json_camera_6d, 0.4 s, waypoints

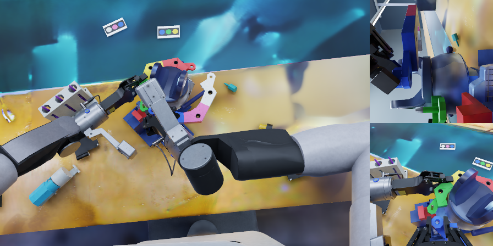R -78 -28 716, -42 -41 81, 84 -51 18, 20. L -113 -120 797, 75 -62 23, -3 31 95, 14. Camera 854, -6 -25 -97
{"right": {"position": [-0.078, -0.028, 0.716], "rotation": [-0.336, -0.756, -0.562, 0.842, -0.508, 0.180], "gripper": 0.020}, "left": {"position": [-0.113, -0.120, 0.797], "rotation": [0.658, 0.723, -0.209, -0.035, 0.307, 0.951], "gripper": 0.014}}

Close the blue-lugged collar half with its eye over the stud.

{"right": {"position": [-0.094, -0.043, 0.716], "rotation": [-0.270, -0.787, -0.555, 0.885, -0.430, 0.180], "gripper": 0.000}, "left": {"position": [-0.113, -0.120, 0.797], "rotation": [0.656, 0.725, -0.210, -0.033, 0.306, 0.952], "gripper": 0.000}}
